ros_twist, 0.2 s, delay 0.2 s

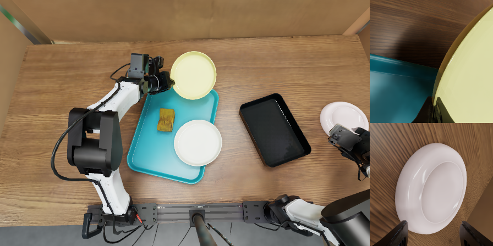R 245 -528 101, 64 -28 -72, 61 -39 69, 46. L 489 96 77, 43 -57 -70, -7 -79 61, 3. Camera 66 36 788, 33 1 -94, -2 -100 -2

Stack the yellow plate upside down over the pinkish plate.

right_twist: {linear: {x: 0.031, y: 0.059, z: 0.054}, angular: {x: 0.16, y: -0.01, z: -0.03}}
right_gripper: {position: 0.046}
left_twist: {linear: {x: 0.002, y: -0.035, z: 0.009}, angular: {x: -0.12, y: -0.11, z: -0.01}}
left_gripper: {position: 0.000}
